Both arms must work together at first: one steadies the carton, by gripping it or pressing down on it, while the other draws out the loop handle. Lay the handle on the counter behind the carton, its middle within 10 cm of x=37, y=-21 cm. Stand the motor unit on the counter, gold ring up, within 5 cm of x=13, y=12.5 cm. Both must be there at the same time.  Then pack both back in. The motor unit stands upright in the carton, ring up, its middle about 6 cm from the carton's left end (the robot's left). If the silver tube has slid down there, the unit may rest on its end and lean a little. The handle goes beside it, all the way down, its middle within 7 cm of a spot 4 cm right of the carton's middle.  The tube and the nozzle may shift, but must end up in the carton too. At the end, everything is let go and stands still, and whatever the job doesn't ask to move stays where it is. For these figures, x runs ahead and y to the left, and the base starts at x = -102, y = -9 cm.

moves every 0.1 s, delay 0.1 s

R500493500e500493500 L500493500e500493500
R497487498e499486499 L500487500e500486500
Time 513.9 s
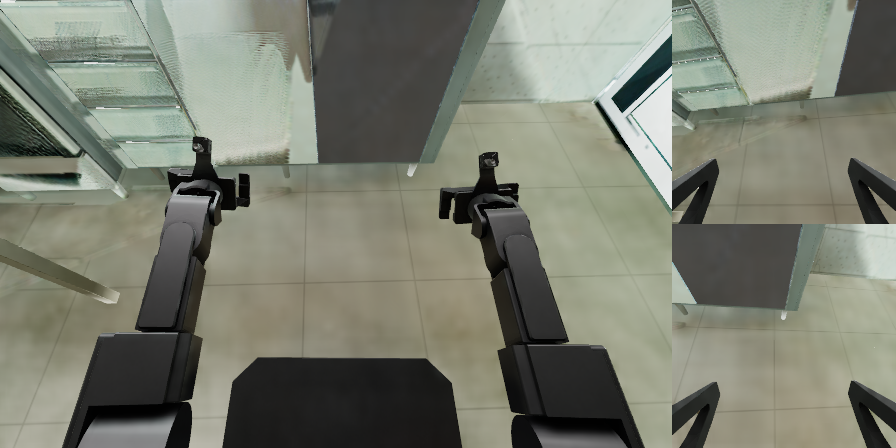C561 R571635347508557582599487500099e576608230 L436629352491552585599514503099e431607234

R497480498e499480499 L500480500e500479500
R498473499e499474499 L500474500e500473500
R497468500e499469500 L500469500e500469500
R498464500e499465500 L500466500e500465500
R498462499e499461499 L500461500e500461500
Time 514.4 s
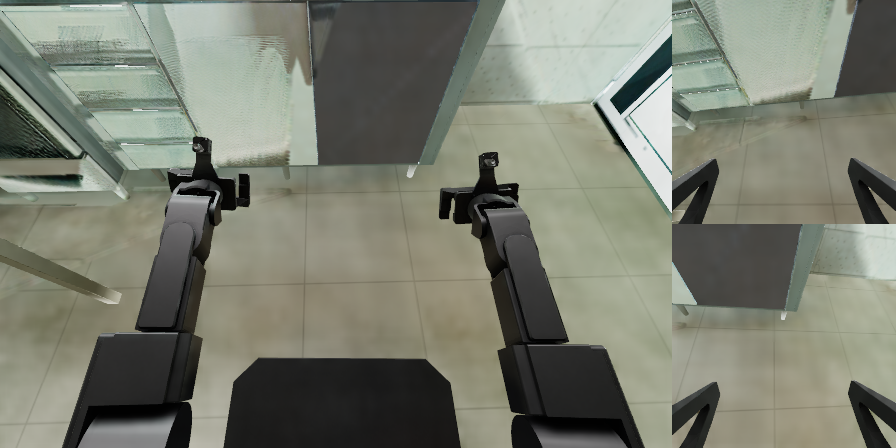C560 R571634345508558581599487500099e577606229 L436628349490552585599514503099e432606232

R497458500e498458499 L501458501e501457500
R498457500e498454499 L500457501e501453500
R499457500e498450499 L499457501e501449500
R499457500e498446499 L499457502e502446500
R498457501e497442499 L500457502e503442500
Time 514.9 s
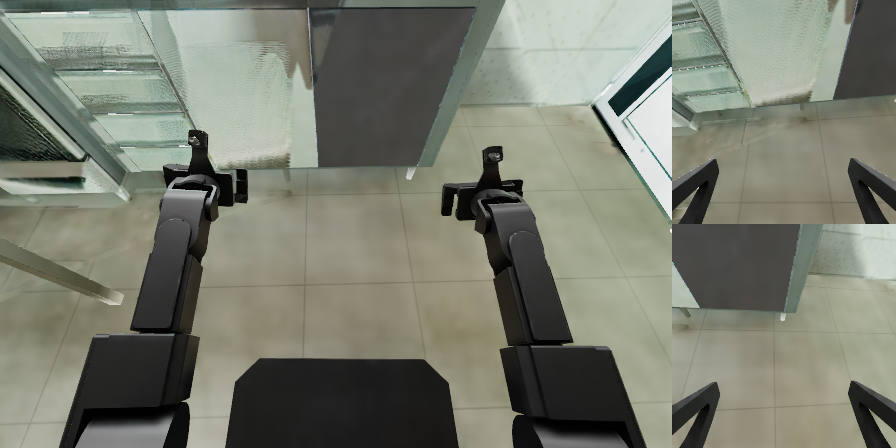C560 R575626347509558581599487499099e581604231 L440621353490553584599513503099e433604236

R498457501e496438498 L500456502e504438500
R498456501e494435498 L500455503e506435500
R499462502e493438498 L500461503e507438499
R498469502e492441498 L501469503e508441499
R498468501e492437498 L501468502e508438498
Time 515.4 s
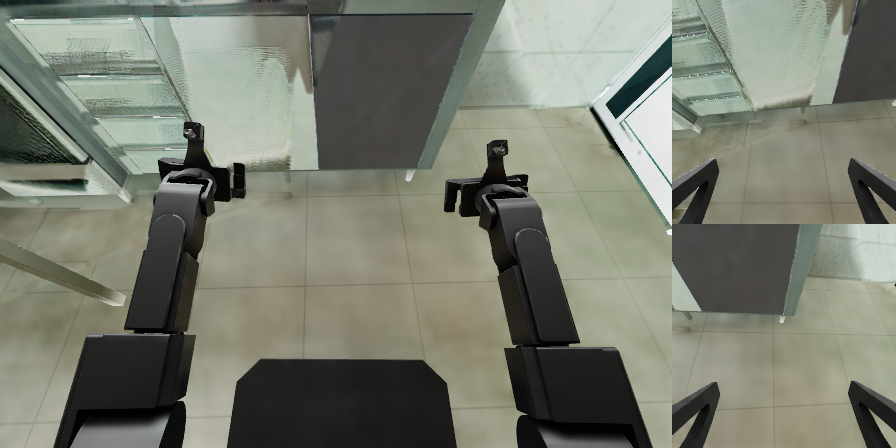C561 R575625346509558581599487498099e581605230 L440619352491552585599514502099e432605235

R499470500e492440498 L500472501e508441498
R498466501e492436498 L500468502e508437498
R499470501e492439498 L500471501e508440498
R498466501e492435498 L500467502e508436498
R499469501e492438498 L500470501e508439498
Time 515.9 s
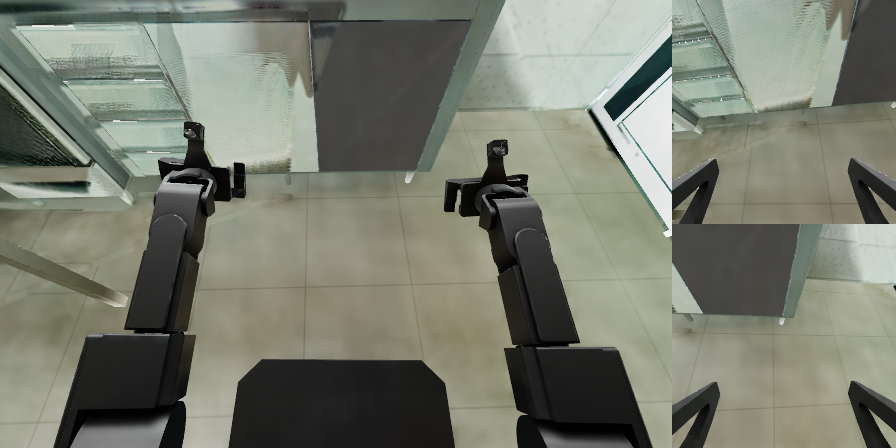C561 R568628344509558581599487499099e575608228 L433621350490552585599514503099e426607232

R498472501e492441498 L500472502e508442498
R499468501e492437498 L500468502e508438498
R499471500e492440498 L499472501e508441498
R498466501e492436498 L500468501e508437498
R499470500e492439498 L500471501e508440498
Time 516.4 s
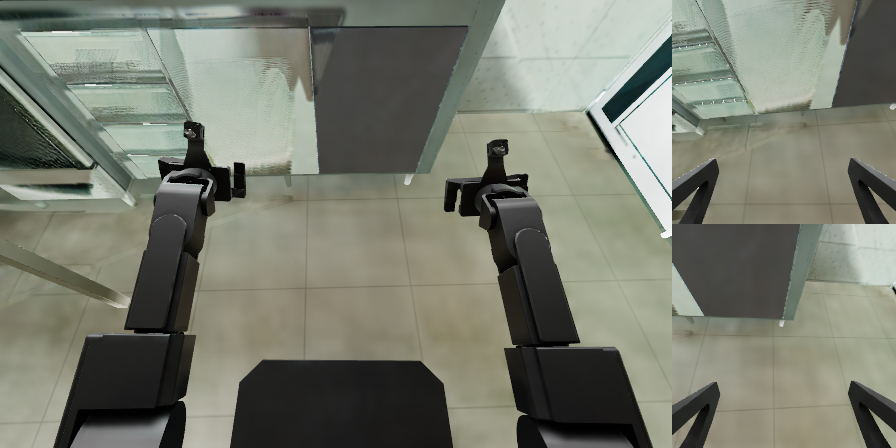C561 R575626345508558581599487499099e583606229 L440620350490552585599514503099e433606233

R499466501e492435498 L500466502e508436498
R499469501e492438498 L500470502e508439498
R499472501e492441498 L500472502e508442498
R499468501e492437498 L500468502e508438498
R499471500e492440498 L500471501e508441498
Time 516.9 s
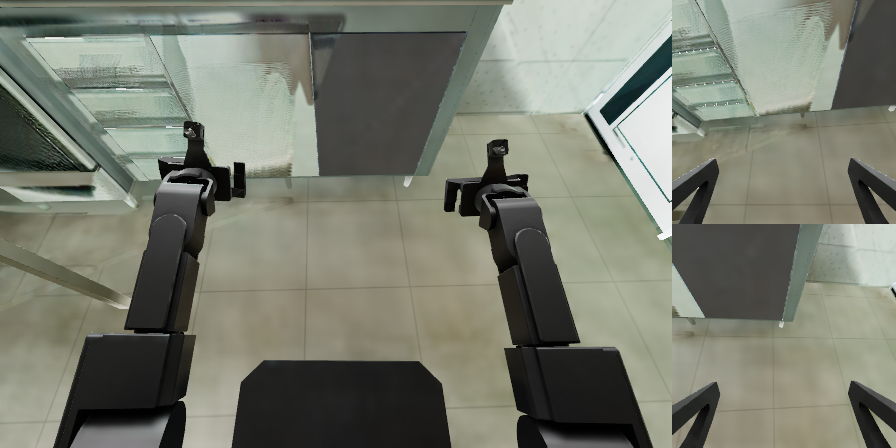C561 R575626348508558581599487499099e582606232 L440619353490552585599514504099e433605236

R499466501e492436498 L500468501e508437498
R499471500e492439498 L500471501e508440498
R499466501e492435498 L500466502e508436498
R499470501e492438498 L500470502e508439498
R498472501e492441498 L500472502e508442498
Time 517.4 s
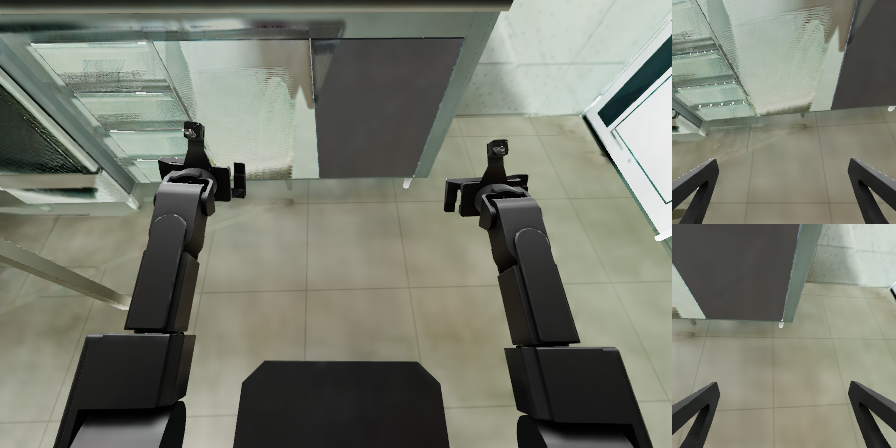C560 R574624352508558581599487499099e582604237 L439618357490552585599514503099e433604240

R499468501e492438498 L500469502e508438498
R498471500e492440498 L499472501e508441498
R499466501e492436498 L500468501e508437498
R498471500e492439498 L499471501e508440498
R498466501e492435498 L500467502e508436498
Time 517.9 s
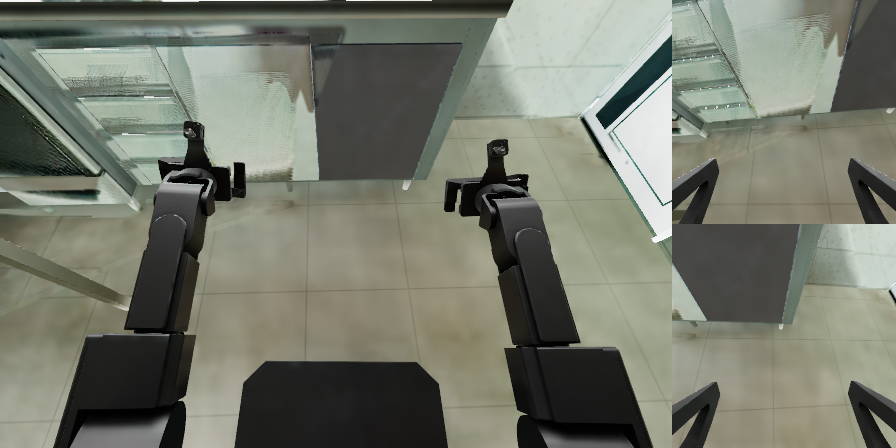C561 R572627347509558581599487499099e579608231 L437621353490552585599514503099e430607236

R498470501e492438498 L500470501e508439498
R498472501e492442498 L500473502e508442498
R499468501e492438498 L500469502e508438498
R499471500e492441498 L499472501e508441498
R499466501e492436498 L500468501e508437498
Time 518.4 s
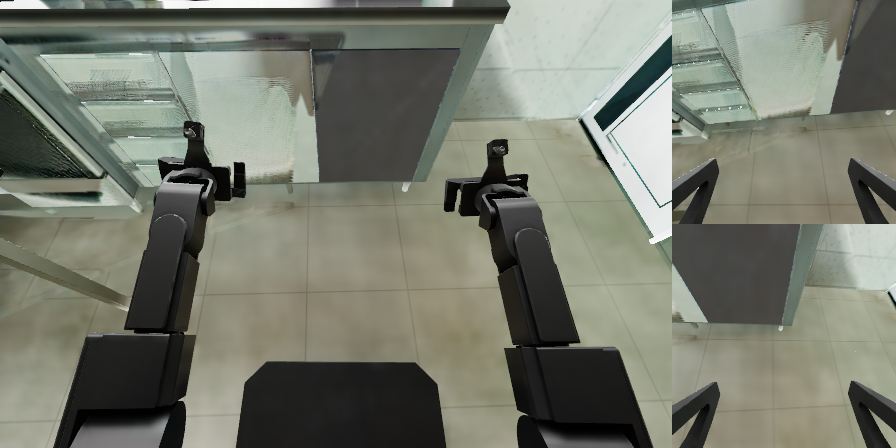C560 R568628347508558581599487499099e576608231 L433621352490552585599514504099e426608235

R499471500e492440498 L499471501e508440498
R499466501e492436498 L500467502e508436498
R499470501e492439498 L499470501e508439498
R499472501e491442498 L500473502e508442498
R499468501e492438498 L499469502e508438498
